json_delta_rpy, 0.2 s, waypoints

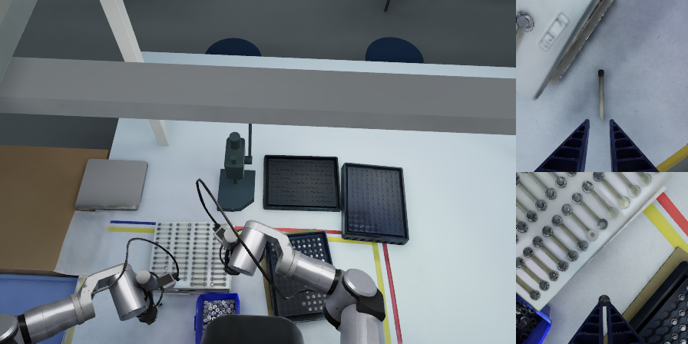R 375 21 109, 16 17 -97, 74 -67 1, 6. L 230 298 55, 1 0 -100, -78 -63 -1, 21. Camera 80 -24 1280, 46 0 -89, 4 -100 2

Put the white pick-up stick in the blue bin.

{"right": {"position": {"x": 13.9, "y": 22.8, "z": -0.9}, "rotation": {"roll": -0.2, "pitch": 0.1, "yaw": -0.1}, "grip": 0.00}, "left": {"position": {"x": -2.6, "y": 1.0, "z": -5.9}, "rotation": {"roll": 0.0, "pitch": 0.4, "yaw": 0.2}, "grip": 0.21}}
